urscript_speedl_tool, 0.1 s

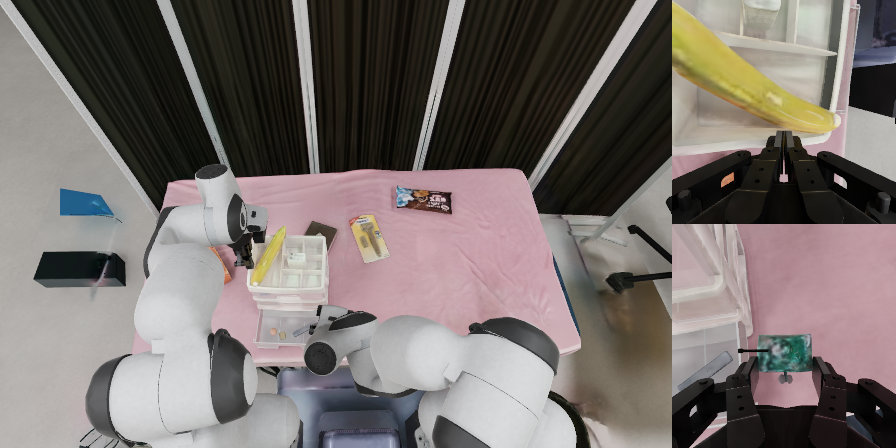R -24 1144 367, 9 87 48, 98 0 -19, 46. L -264 999 505, 7 98 -19, 2 -19 -98, 2. Camera 1244, -2 85 53, 100 2 0

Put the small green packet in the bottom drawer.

speedl(in_tool([-0.019, -0.114, -0.005, 0.03, 0.00, -0.01]), a=5) # right
rq_move(238) # right
speedl(in_tool([0.000, 0.000, 0.000, 0.00, 0.00, 0.00]), a=5) # left
rq_move(254) # left
